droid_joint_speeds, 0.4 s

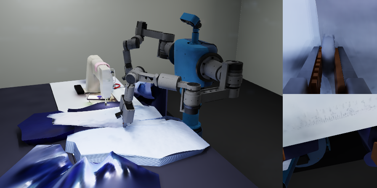R joints 7 34 -115 -77 -98 -106, 279 -347 105, -13 0 -99, -24 -97 3, 68. L joints -2 79 -58 -100 78 -43, 486 156 69, 6 -27 -96, -8 -96 27, 8. Camera 944 1677 822, -32 -88 -34, -94 34 0

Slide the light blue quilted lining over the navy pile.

[0.00, 0.00, 0.00, 0.00, 0.00, 0.00, 0.00, 0.02, 0.20, 0.22, 0.00, -0.05, 0.02, 1.00]
